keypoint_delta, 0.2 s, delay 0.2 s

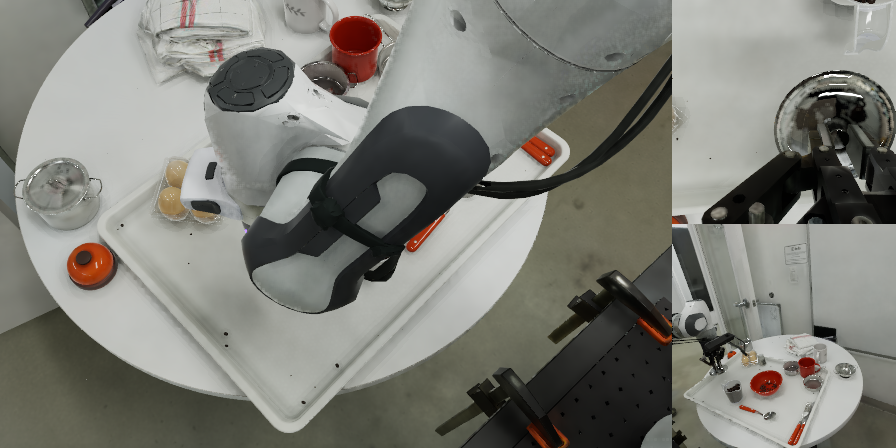R -66 691 300, 0 100 -1, 62 -1 -78, 15. Camera 828, 0 89 46, 100 0 0

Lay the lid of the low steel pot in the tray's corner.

R509530432508499490491500514
